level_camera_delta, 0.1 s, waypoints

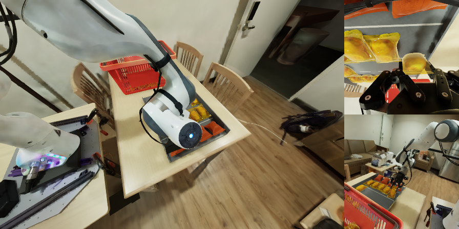R -43 500 317, -26 76 59, -92 -1 -39, 54. Camera 575, 0 80 61, 100 1 0

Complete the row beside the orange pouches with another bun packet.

R503505505500499499508
